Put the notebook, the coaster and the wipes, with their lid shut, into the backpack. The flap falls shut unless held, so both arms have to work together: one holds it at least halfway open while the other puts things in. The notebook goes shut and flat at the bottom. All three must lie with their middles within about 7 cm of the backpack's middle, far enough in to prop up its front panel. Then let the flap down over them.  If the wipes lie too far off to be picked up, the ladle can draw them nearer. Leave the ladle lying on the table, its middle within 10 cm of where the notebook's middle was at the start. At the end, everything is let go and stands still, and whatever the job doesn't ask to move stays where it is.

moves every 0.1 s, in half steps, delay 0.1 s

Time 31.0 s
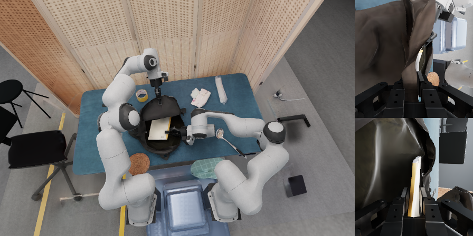C561 R474792383407536511464407505018e619726343 L466751418514573433506432427009e428683351

R504494505
R505494502
R504496500
R506496498
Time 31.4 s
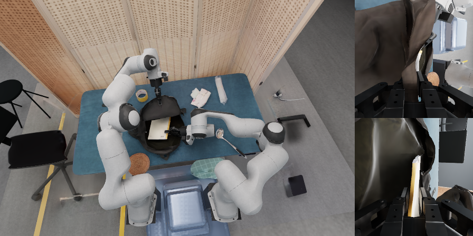C561 R473792383407536512465407505018e619728343 L466751418514573433506432427009e428683351

R506498498
R507508497498500488500
R509516496496500478500
R508522493495498470508
R504522488493498466508
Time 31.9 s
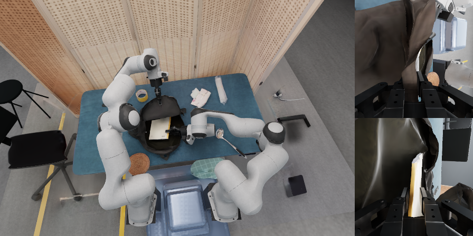C561 R475793385409540514461408505020e618727344 L466751418514573433506432427009e428683351

R501522487492496469505
R502522489492498469500
R506524493492498467500
R507524497492500469500e436388539
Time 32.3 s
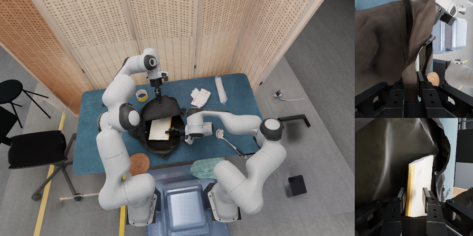C561 R475796383414550512451413505026e615724347 L466751418514573433506432427009e428683351

R506516500493500475500e446400531
R506510500495498482500
R508510499497498486500
R508508499496500491500
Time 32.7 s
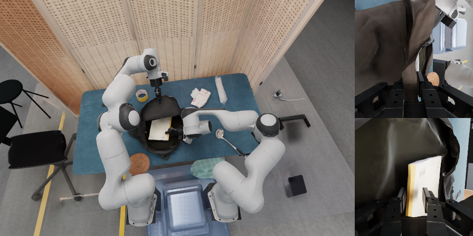C561 R475797383420559511442419507026e609716351 L466751417514573433506432427009e428683351

R506508498495500493500
R503508497496500495500
R500508496496498495500
R499506496
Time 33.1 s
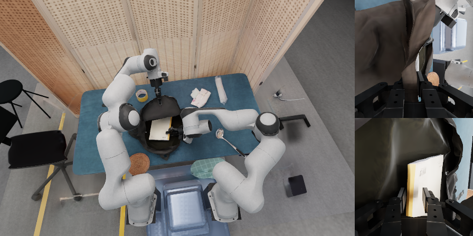C561 R476798383421561512440420507026e608713351 L466751417514573433506432427009e428683351

R499504496
R499504496
R499504496
R499504498
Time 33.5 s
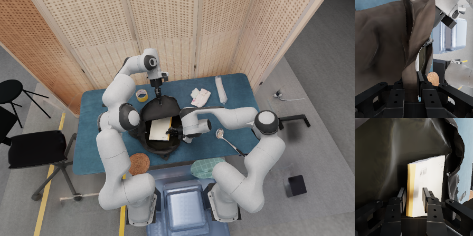C561 R476798383422562510438422508026e606709352 L466751417514573433506432427009e428683351

R499504498
R499504498
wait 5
R513500495
R528498494
R542490492501500502506
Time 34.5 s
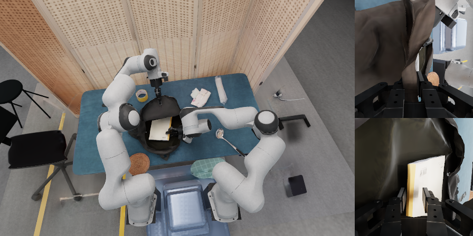C561 R476798383422562510438422508026e606708352 L466751417514573433506432427009e428683351

R556484489502500499506
R572464487503500497510
R582448486503500492507
R584430485505498492511
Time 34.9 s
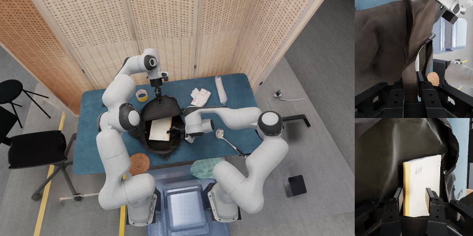C561 R480796383420559510442419511036e609704348 L466751417514573433506432427009e428683351

R579416483507496491506
R556432483507496491500
R540456481504496488500
R522480479502496489500
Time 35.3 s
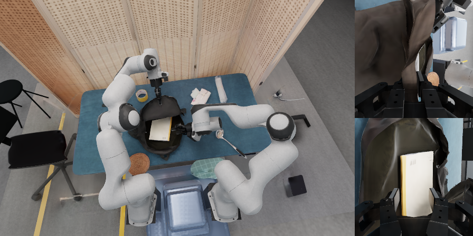C561 R488788384419558511443418510044e612687339 L466751417514573433506432427009e428683351

R509490479501496491500e484458480
R505490485
R500490489
R502490493
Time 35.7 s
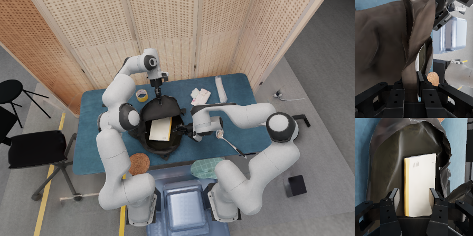C561 R491786382421561510440421509044e609679336 L466751417514573433506432427009e428683351

R503492497
R504494500
R505498502
R505500502
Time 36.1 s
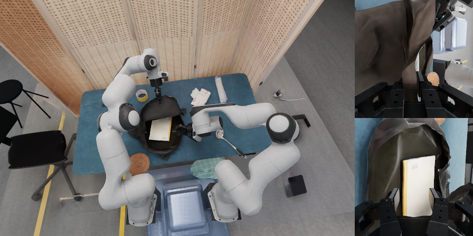C561 R491785381422562510439421508044e608677335 L466751417514573433506432427009e428683351

hold
hold
hold
hold
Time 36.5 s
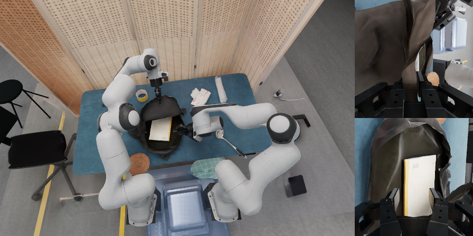C561 R492785381422562510439422508044e608677335 L466751417514573433506432427009e428683351

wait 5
R496496501e503504501
R493480503501500504500e502494493
R486456503505498507500e498476479
R479430502509496512500e492456462
R473406497512494515500e482432443
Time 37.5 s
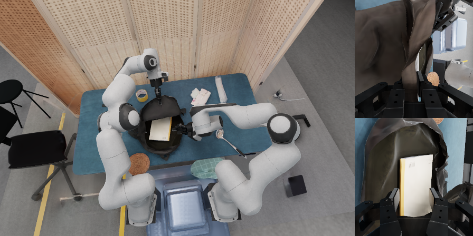C561 R490782382421561511440420506044e608675334 L466751417514573433506432427009e428683351

R468390489515492516500e467406425
R464384478518488514500e446388409
R455388461521486511500e424374396
R444402444521482509500e400370389
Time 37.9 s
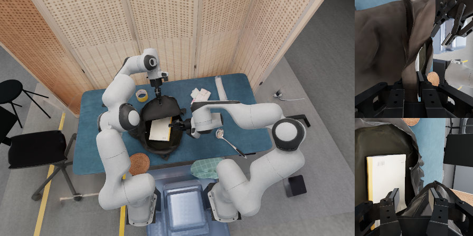C561 R483764381415551512449414498044e607667325 L466751417514573433506432427009e428683351

R434424427520480507500e375372385
R425454415519480505500e349380386
R419488405517480504500e326394393
R415526400512482504500e305410405
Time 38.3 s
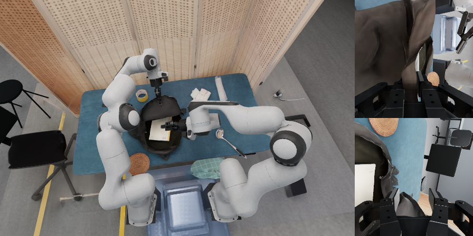C561 R472748369410542507457411486044e595652311 L466751417514573433506432427009e428683351

R415560400508484503500e291432424
R419590400503486503500e281454442
R425612405498490505500e281478464
R433628410494496507500e284500484
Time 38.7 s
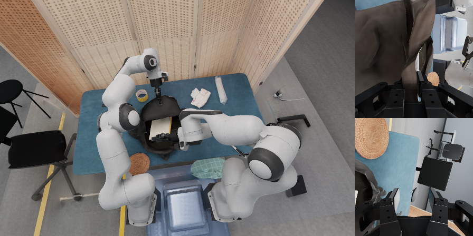C561 R459752351408538499463409480044e572643300 L466751417514573433506432427009e428683351

R444638416491500510500e293520506
R454640424490504512500e308538524
R465634432488510513500e326550539
R473624442488514513500e345560549
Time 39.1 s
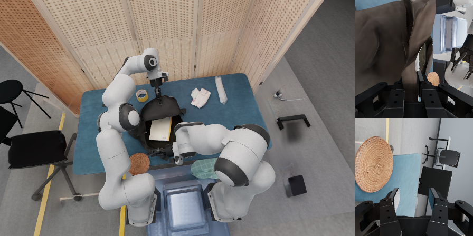C561 R452767336407535494466407485044e548643297 L466751417514573433506432427009e428683350

R481610450489516515500e369564554
R486594458490518514500e389564557
R492578469492520514500e410562556
R494562479496520512500e428556551
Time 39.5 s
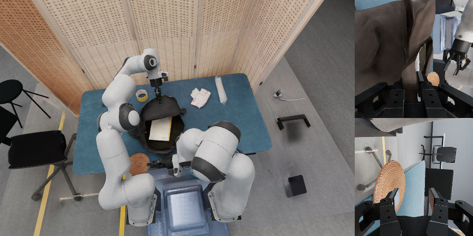C561 R449785322405530495470405497044e528651304 L466751417513573433506432427009e428683350

R496544491498518511500e446546544
R494528502502516510500e462536534
R494516513505512509500e475524525
R495508519507510506500
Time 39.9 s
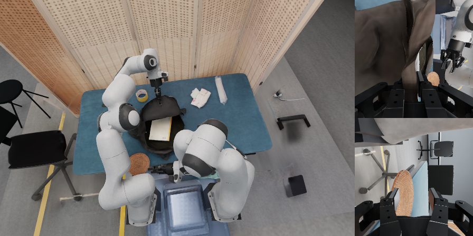C561 R450792317404527499473404503044e521656308 L466751417513573433506432427009e428683350

R493502522508510505500
R494500524508508505500
R493500522508508505500
R493500522508508505500
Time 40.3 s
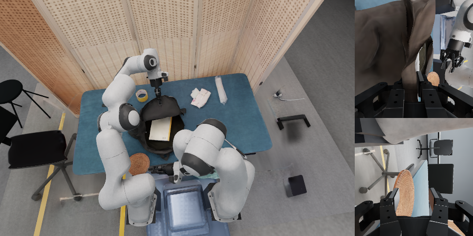C561 R450792317404526500474404504044e521657309 L466751418513573433506432427009e428683350

R494502517508506503500
R495506510505504502500
R496506506
R496504501
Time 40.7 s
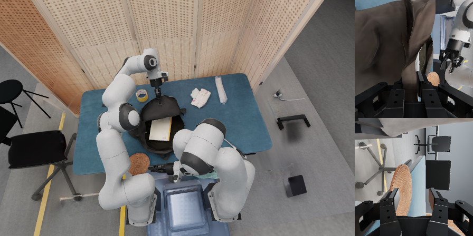C561 R449792319403524504476403501044e520657310 L466751418513573433506432427009e428683350

R496502501
hold
hold
hold
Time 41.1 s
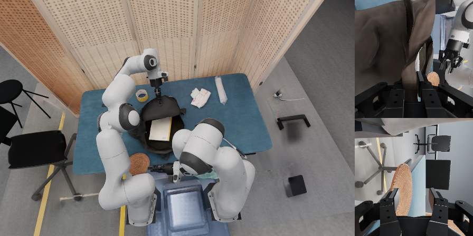C561 R449793320403524504476403501044e519658311 L466751418513573433506432427009e428683350

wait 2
R499520498
R497542499
R494560500
R489574500
R473564502
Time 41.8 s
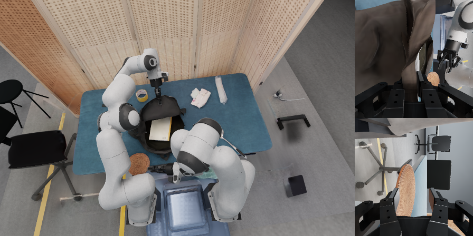C561 R449796319403524504476403501044e516661312 L466751418513573433506432427009e428683350

R456550504e463550533
R441534503e476538526
R434522506
R433522509
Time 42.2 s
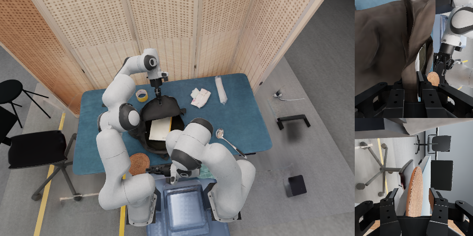C561 R443803319403523504477403501044e510668316 L466751417513573433506432427009e428683350

R435526508
R453524505
R473520502500498494500e495512508
R490518502500498494500e499506509
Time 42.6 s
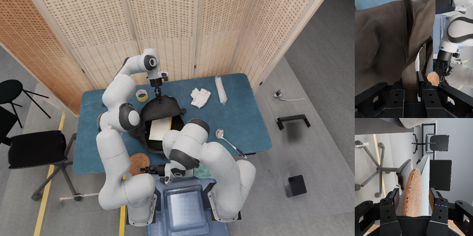C561 R434804320402522504478402501044e508671317 L466751418513573433506432427009e428683350

R499514503500500494500
R500506504500500494489
R499498503502498493489
R496488501502498495482
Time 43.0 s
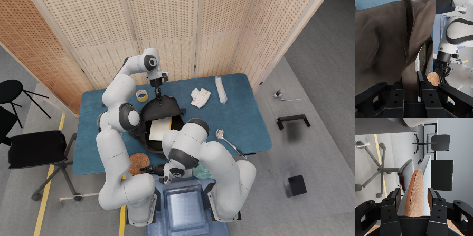C561 R434805320403523504477403502037e508672318 L466751418513573433506432427009e428683350

R496478500501498497489
R496472500501498497480e529472504
R496468501501498497489e534468504
R499464503501500497479
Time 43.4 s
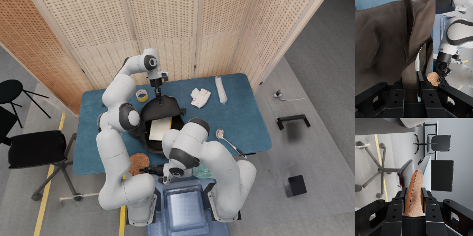C561 R433804320403523504477403502017e509671318 L466751418513573433506432427009e428683350

R501464504500498496488
R509448501502498495489
R516430496500498494491
R527422503499498492493
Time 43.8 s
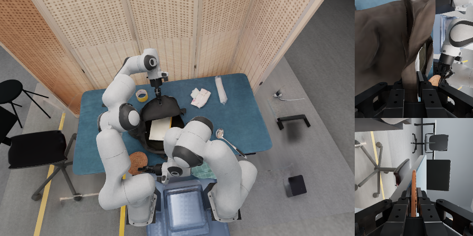C561 R431800321403522504478402501007e513668318 L466751418513573433506432427009e428683350

R533410509498498494493e584416455
R545412523498498494493e588418460
R557420532498496494493
R568434543497494493493
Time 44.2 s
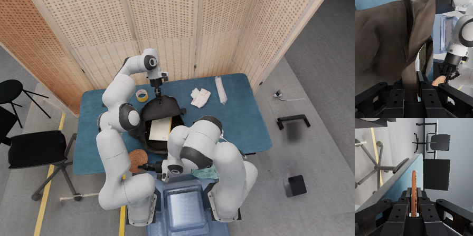C561 R433790323403524505476403500007e520660315 L466751418513573433506432427009e428683350

R574442547497492493493
R575448551497492493493
R576450552497492493493
R558460534497494493493
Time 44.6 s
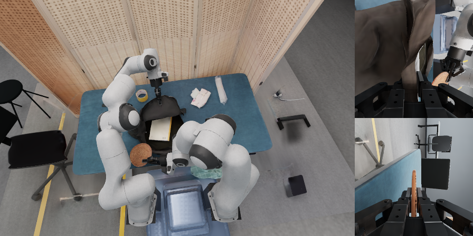C561 R441784332403526502474403500007e529654313 L466751418513573433506432427009e428683350

R553462527497494493493
R548466520498492494493
R548466518496492495493
R540472515496494495493
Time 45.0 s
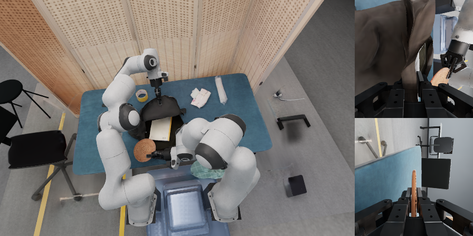C561 R447780338404528501472404499007e535650312 L466751418513573433506432427009e428683350

R537474514496496495493
R533476507496496495493
R532478505496496495493
R530478506498496494493
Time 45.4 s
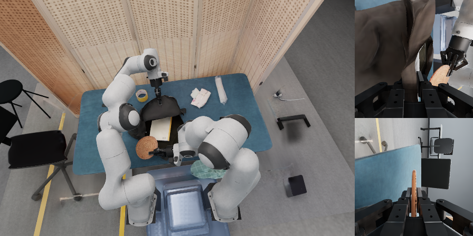C561 R450778341404528499472404499007e538649311 L466751418513573433506432427009e428683350

R530478506498496494493
R530478506498496494493
R529478504496496495493
R527480503496496495493
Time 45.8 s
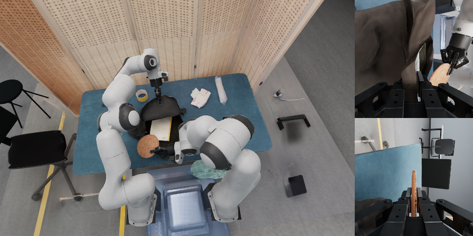C561 R452777343404529499471404498007e539648311 L466751418513573433506432427009e428683350

R523484500496498495493
R519486495
R518488491
R515488490
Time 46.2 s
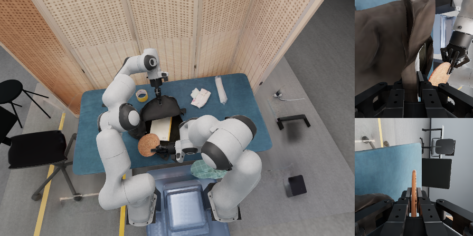C561 R454776344405530499470405498007e541648310 L466751418513573433506432427009e428683350

R515488490
R514488492
R509488495
R505492496
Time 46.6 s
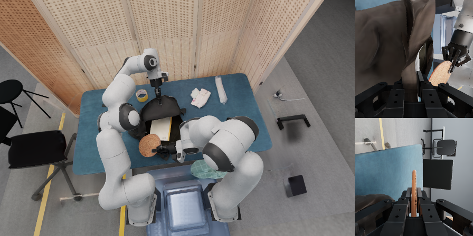C561 R455776344405531498469405499007e542647308 L466751418513573433506432427009e428683350

R500498496
R497502497
R497506497
R496506500
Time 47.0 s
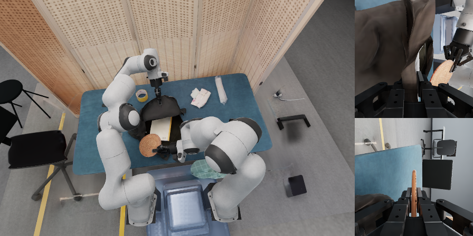C561 R456774343405531497469405499007e543646307 L466751418513573433506432427009e428683350

R496506501
R497506503
R497506503
R497506503
R497506503
R497506503
R497504503
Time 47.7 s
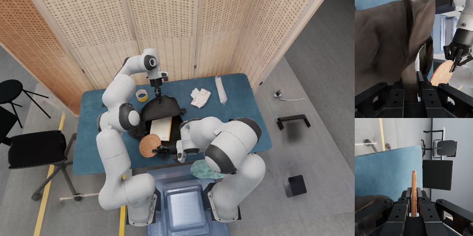C561 R456774343405531497469405499007e543646307 L466751418513573433506432427009e428683350

R497502503
R497500503
R497500503
hold
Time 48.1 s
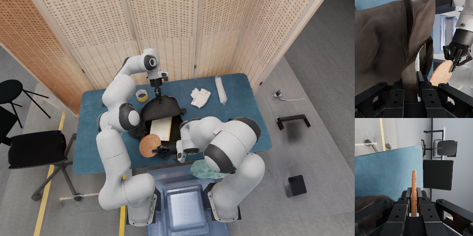C561 R456775343405532497468405500007e543646307 L466751418513573433506432427009e428683350

hold
hold
hold
R517504521500504500493
R531508542502508499493
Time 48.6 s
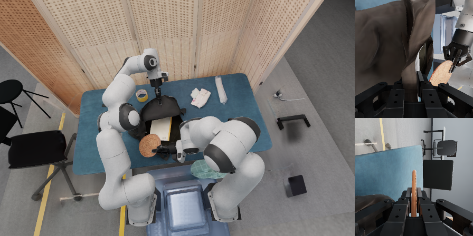C561 R456775343405532497468405500007e543646308 L466751418513573433506432427009e428683350

R547512561501514497493
R555514571501514497493
R558516572500514496493
R558516572500514496493
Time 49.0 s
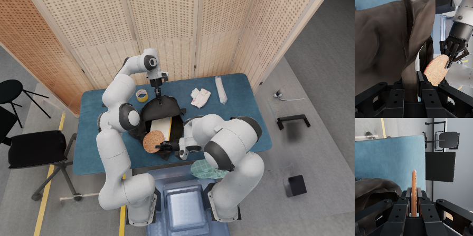C561 R461777352406533504467406502007e543647309 L466751418513573433506432427009e428683350

R552516570500514496493
R548518569500512496493
R537522569499510496493
R529526570499508498493
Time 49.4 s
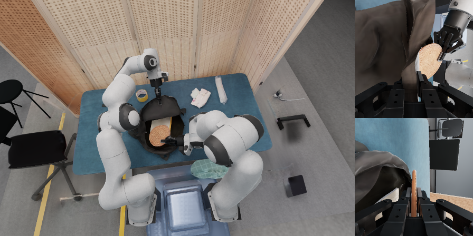C561 R469779362407535512466406504007e544648313 L466751418513573433506432427009e428683350

R514532570
R501538570497504499493
R487542571
R476546571
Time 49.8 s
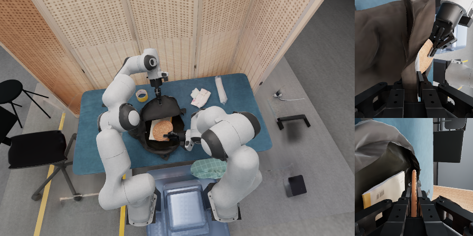C561 R472782373408536516464407505007e543651319 L466751418513573433506432427009e428683350

R471548571
R470546567
R478536549
R476530539
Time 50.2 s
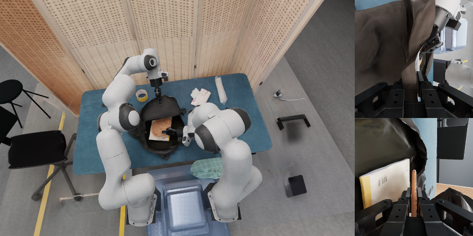C561 R468788381408536517464407505007e538656326 L466751418513573433506432427009e428683350

R477522530
R481514522
R483506513
R489502504
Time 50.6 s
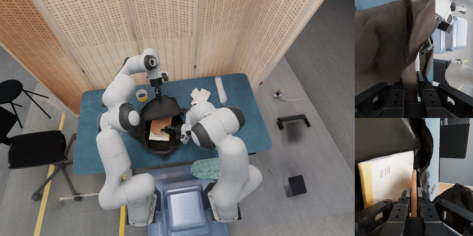C561 R465792387408537516464407505007e535661330 L466751418513573433506432427009e428683350

R493500498496498501514
R494500496496498501511
R496500495496498501510
R497498497
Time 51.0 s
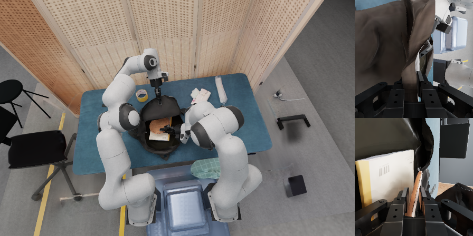C561 R465793387408537516464407505018e535661331 L466751418513573433506432427009e428683350

R497496499
R501496502
R501496502
R503498503
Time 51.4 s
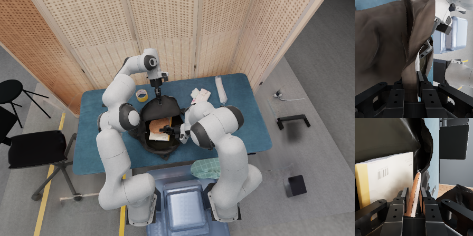C561 R464793387408537515464407506018e535661331 L466751418513573433506432427009e428683350

hold
hold
R507504497498500490500
R511510496497500480500
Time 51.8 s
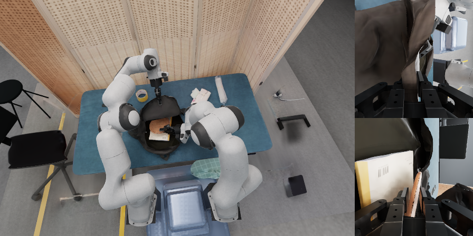C561 R464793387408537515464407506018e535661331 L466751418513573433506432427009e428683350

R518512495496500472508
R515508494496500467508
R512498493497500471505
R512498491497500471500
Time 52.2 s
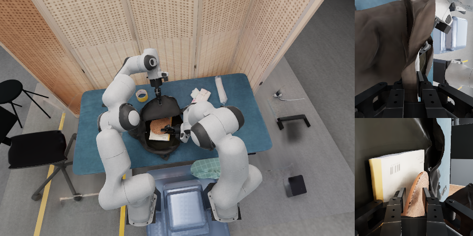C561 R467796388412546514455411508026e535661331 L466751418513573433506432427009e428683350

R515500490497500469500
R517502489497500471500
R514502491498500479500
R511502489499502485500
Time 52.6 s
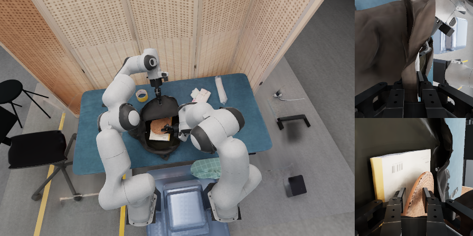C561 R468796388419558513443418509026e534658327 L466751417513573433506432427009e428683350

R511502489499502492500
R511500489499502492500
R509500490500502494500
R509500490500500494500
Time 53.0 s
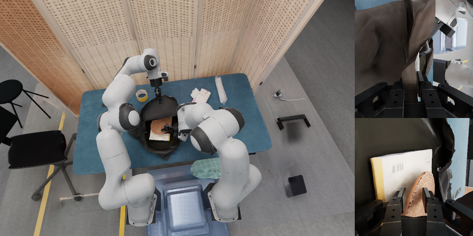C561 R468796388421559513441420510026e534658326 L466751417513573433506432427009e428683350

R509500490
R509500490
R507500491
R508500493
